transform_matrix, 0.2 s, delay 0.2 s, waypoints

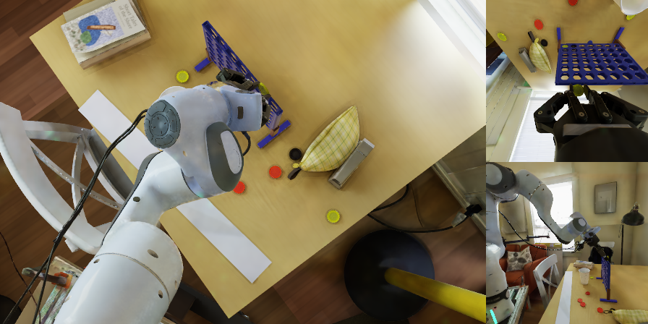R 644 29 268, 53 -22 -82, 37 93 -1, 31. Camera 400 -70 1266, 10 6 -99, 49 -87 0
matrix: -0.758 0.374 0.534 0.644 0.302 0.927 -0.220 0.029 -0.577 -0.005 -0.816 0.268; gripper: 0.031

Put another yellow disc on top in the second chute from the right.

matrix: -0.762 0.375 0.528 0.645 0.307 0.927 -0.215 0.029 -0.570 -0.001 -0.822 0.261; gripper: 0.018
